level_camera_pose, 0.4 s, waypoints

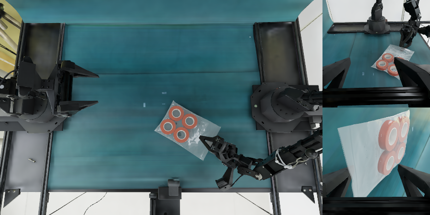R 167 744 21, -69 57 45, -49 -82 29, 67. L -188 523 159, 99 11 3, 3 0 -100, 68. Camera 781, 0 98 20, 100 0 0
R542686255431557545451418529067 L453631290599511503503500400068

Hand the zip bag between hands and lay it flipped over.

R541685254431558543451418531025 L454631291599514504504496400068
